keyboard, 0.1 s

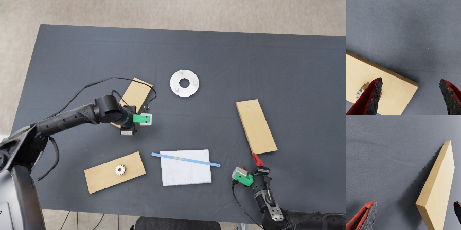R 296 798 -2, -2 66 75, 27 -72 64, 79. L -163 770 152, 14 99 1, -2 1 -100, 59. Camera 872, -1 97 24, 100 1 0

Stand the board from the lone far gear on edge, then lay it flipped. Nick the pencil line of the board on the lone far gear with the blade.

R> d3 r1 i1 l1 L> d3 f1 s5 e1
